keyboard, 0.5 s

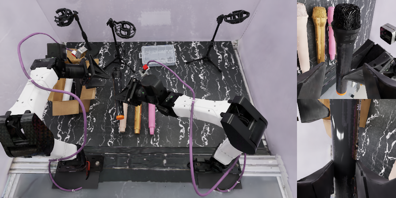R -133 651 376, -83 35 44, 46 87 18, 33. L -201 610 440, 75 55 36, 57 -82 4, 60. Camera 834, -1 87 49, 100 2 0

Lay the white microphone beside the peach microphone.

R> d60 f18 s4 e2 l11 x33 L> a34 f1 w15 i1 q1 j11 x10
